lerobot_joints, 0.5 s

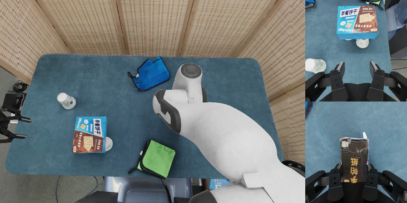R joints 28 24 -15 -123 9 147 -15, 562 -121 77, 3 -1 -100, -40 -92 0, 40. L joints 14 -6 31 -133 -20 106 95, 345 480 244, 3 -50 -87, -100 -7 1, 50. Camera 251 -3 873, 36 1 -93, 8 -100 2
{"right_j1.pos": 27.8, "right_j2.pos": 24.5, "right_j3.pos": -14.6, "right_j4.pos": -122.7, "right_j5.pos": 9.4, "right_j6.pos": 147.2, "right_j7.pos": -14.6, "right_grip.pos": 48, "left_j1.pos": 14.3, "left_j2.pos": -5.6, "left_j3.pos": 30.6, "left_j4.pos": -132.6, "left_j5.pos": -20.4, "left_j6.pos": 106.2, "left_j7.pos": 94.8, "left_grip.pos": 59}

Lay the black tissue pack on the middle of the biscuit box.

{"right_j1.pos": 31.5, "right_j2.pos": 9.2, "right_j3.pos": -14.6, "right_j4.pos": -123.4, "right_j5.pos": 3.0, "right_j6.pos": 132.3, "right_j7.pos": -5.6, "right_grip.pos": 29, "left_j1.pos": 14.3, "left_j2.pos": -5.6, "left_j3.pos": 30.6, "left_j4.pos": -132.6, "left_j5.pos": -20.4, "left_j6.pos": 106.2, "left_j7.pos": 94.8, "left_grip.pos": 59}
